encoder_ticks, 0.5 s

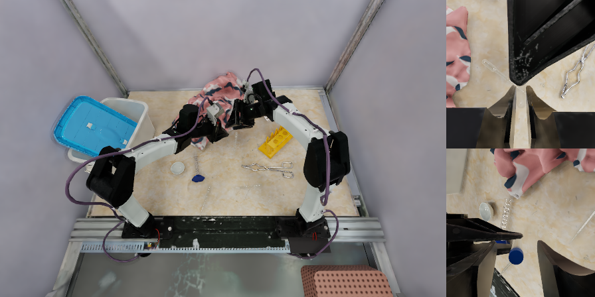R joints 23 107 89 -33 -34 25, 385 -39 171, 28 72 -64, 26 -70 -67, 44. L joints -31 98 61 11 31 3, 363 -11 150, 39 -84 -37, -86 -48 19, 10. Camera -107 -23 859, 48 3 -87, 0 -100 -3
2306,3262,3061,1676,1666,2333,44,1695,3161,2742,2175,2402,2082,10

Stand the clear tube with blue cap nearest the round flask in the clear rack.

2308,3257,3062,1668,1675,2337,0,1695,3161,2739,2175,2400,2082,0
